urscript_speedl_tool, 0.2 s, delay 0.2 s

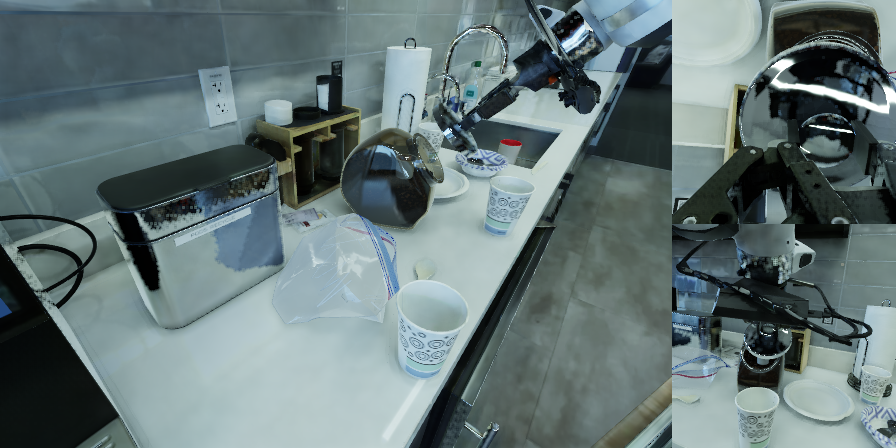R 267 179 660, -62 74 26, -41 -3 -91, 43. Camera 413, 0 54 84, 100 -1 0

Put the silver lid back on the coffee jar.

speedl(in_tool([-0.001, 0.001, 0.061, -0.01, 0.00, 0.00]), a=5)
rq_move(247)
